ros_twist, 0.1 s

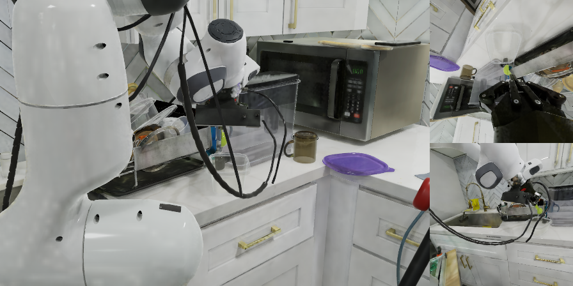R 614 -187 180, 69 -2 -72, 7 100 4, 4. Camera -475 -126 474, 95 -4 -30, -4 -100 0

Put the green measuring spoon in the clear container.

twist: {linear: {x: -0.022, y: -0.007, z: -0.034}, angular: {x: -0.02, y: -0.05, z: 0.01}}
gripper: {position: 0.000}
